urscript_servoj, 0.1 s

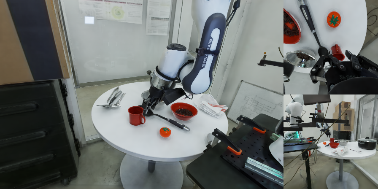R joints 28 35 -15 -136 -43 192 48, 506 182 122, 30 9 -95, -23 97 2, 54. Camera 33 550 506, 74 -50 -45, -55 -83 3
servoj([0.4830, 0.6059, -0.2666, -2.3804, -0.7512, 3.3546, 0.8411])
rq_move(87)

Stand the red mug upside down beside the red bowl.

servoj([0.4246, 0.6081, -0.2109, -2.3359, -0.7844, 3.3011, 0.8085])
rq_move(86)
